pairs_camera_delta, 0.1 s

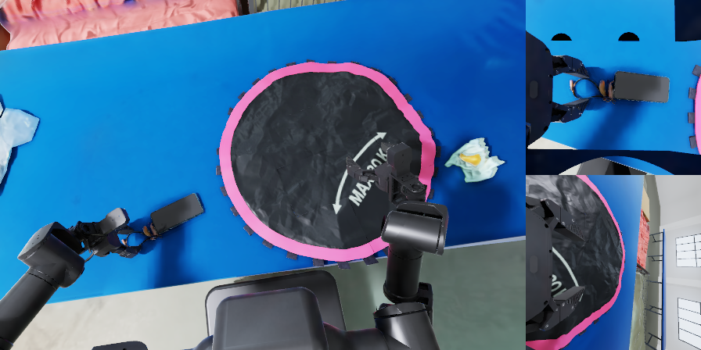R 301 -76 982, -29 -53 80, 92 -37 9, 108. L -426 214 1066, 19 20 96, 52 81 -27, 58. Camera 1076, -3 -30 -95

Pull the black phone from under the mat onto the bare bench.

R: position x=+1 y=+0 z=-1 rotation rx=-0.7 ry=+0.3 rz=-1.6 | L: position x=-1 y=+1 z=+0 rotation rx=+0.0 ry=-0.1 rz=-0.4 grip=+24
